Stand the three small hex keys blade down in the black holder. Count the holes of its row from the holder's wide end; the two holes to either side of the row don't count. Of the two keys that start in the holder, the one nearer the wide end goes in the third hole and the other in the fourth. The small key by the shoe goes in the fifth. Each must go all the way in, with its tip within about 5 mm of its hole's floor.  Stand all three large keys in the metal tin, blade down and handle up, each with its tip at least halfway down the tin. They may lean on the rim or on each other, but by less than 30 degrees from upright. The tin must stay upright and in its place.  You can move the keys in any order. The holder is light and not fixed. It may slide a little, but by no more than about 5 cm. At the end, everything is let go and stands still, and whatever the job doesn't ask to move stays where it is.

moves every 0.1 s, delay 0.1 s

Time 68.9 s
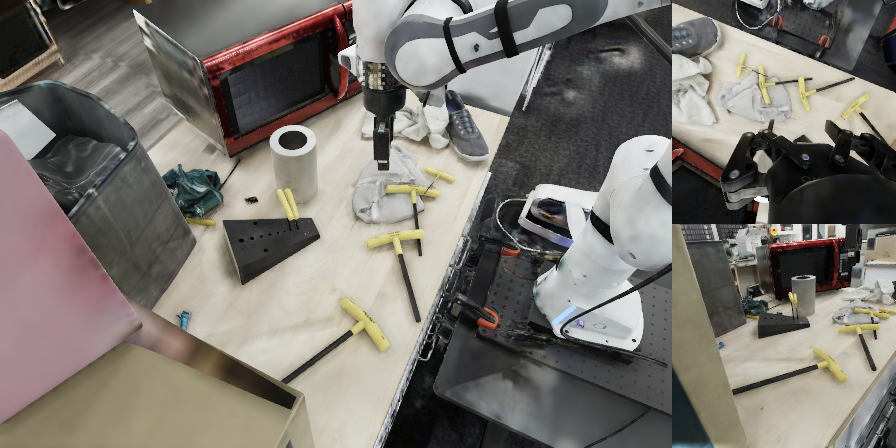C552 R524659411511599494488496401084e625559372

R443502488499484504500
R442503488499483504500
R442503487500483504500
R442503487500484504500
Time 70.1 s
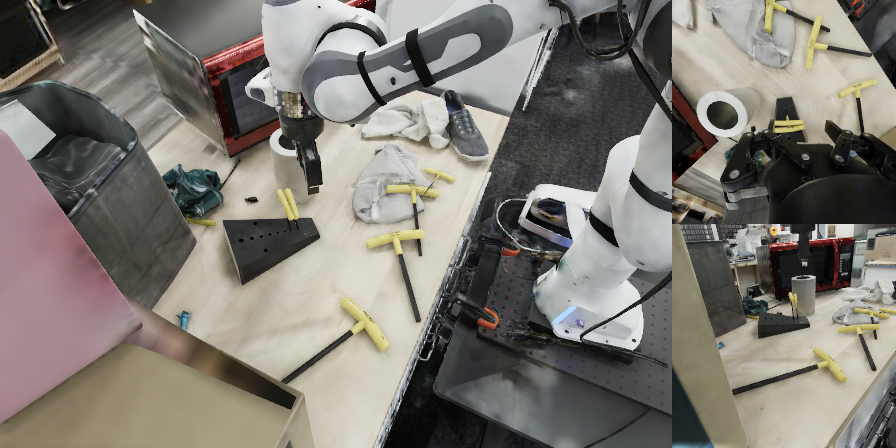C552 R488662400503600498527497404084e600564377

R474501497501493502500
R477501498501494502500
R479500500501494502500
R480500500501495502500
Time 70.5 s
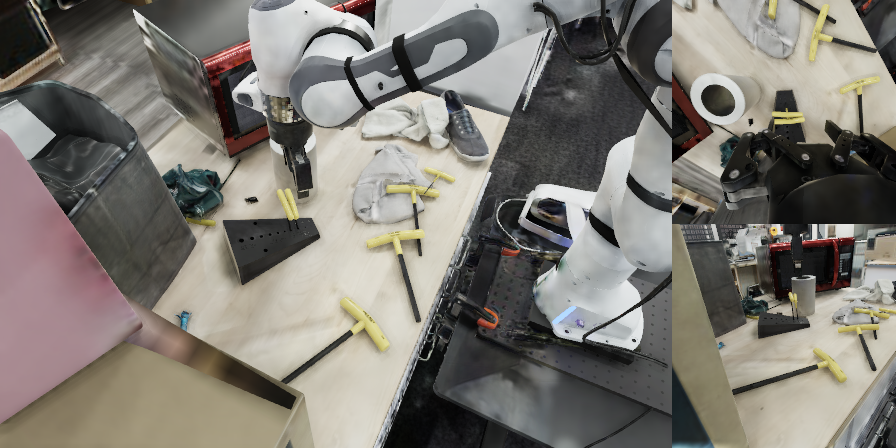C552 R484663399503600498531497405084e597566377

R481500500501495502500
R481500500501495502500
R484499501501496502500
R487499502501497502500
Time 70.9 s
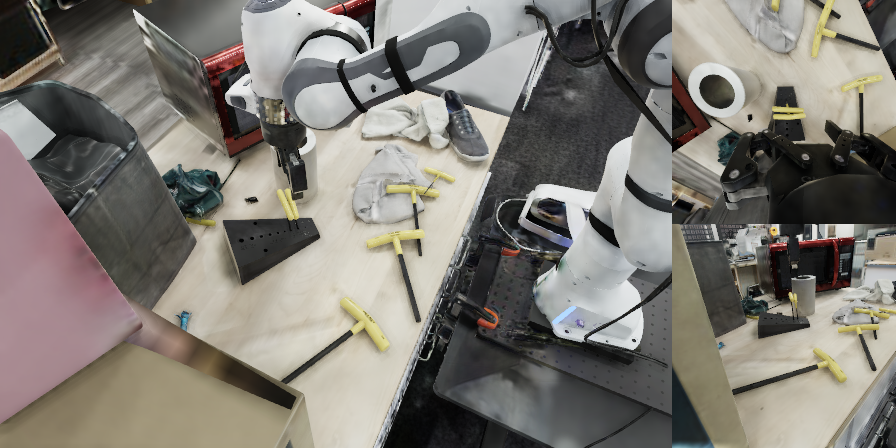C552 R481664398502600498534497406084e595567377

R489499502501497501500
R490498502501497501500
R491498502501497501500
R492498502
